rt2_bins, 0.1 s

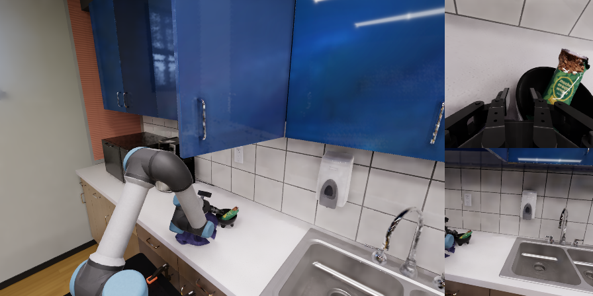R 631 205 57, 80 -20 -56, -8 -97 23, 27. Camera -179 -533 751, 72 64 -27, 66 -75 0

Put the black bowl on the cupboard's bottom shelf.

0 129 128 127 128 128 128 174
